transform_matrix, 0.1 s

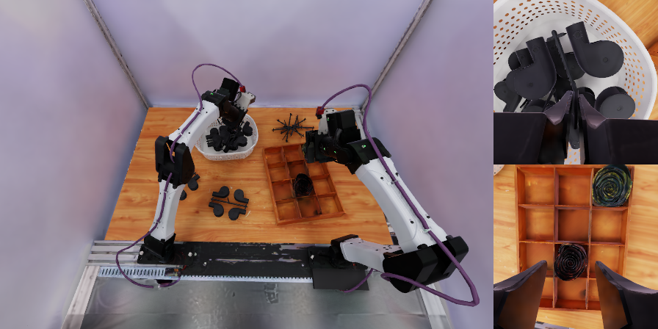R 302 -215 231, 64 16 -75, 20 -98 -3, 54. L 504 68 128, 42 -34 -84, -65 -76 -2, 3. Camera -110 -2 853, 51 3 -86, 2 -100 -2
right matrix: 0.739 0.201 0.643 0.302 0.129 -0.979 0.157 -0.215 0.661 -0.033 -0.749 0.231; gripper: 0.054
left matrix: 0.631 -0.653 0.419 0.504 -0.558 -0.757 -0.339 0.068 0.538 -0.020 -0.842 0.128; gripper: 0.003

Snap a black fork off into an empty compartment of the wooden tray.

right matrix: 0.706 0.275 0.653 0.308 0.145 -0.958 0.246 -0.208 0.693 -0.079 -0.716 0.225
left matrix: 0.661 -0.641 0.389 0.495 -0.518 -0.765 -0.382 0.067 0.542 0.051 -0.839 0.164; gripper: 0.000
